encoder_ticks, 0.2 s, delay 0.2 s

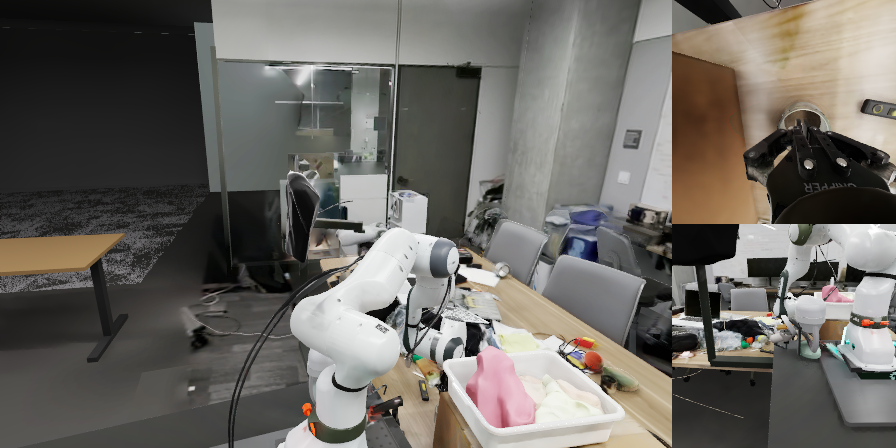R joints 36 59 -6 -109 0 160 43, 453 252 41, -10 -13 -99, 15 98 -15, 7. Camera -202 -659 1029, 26 92 -28, 96 -27 0
2458,2723,1985,806,2046,3864,2540,7

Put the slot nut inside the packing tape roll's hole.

2444,2744,1997,818,2052,3892,2534,22
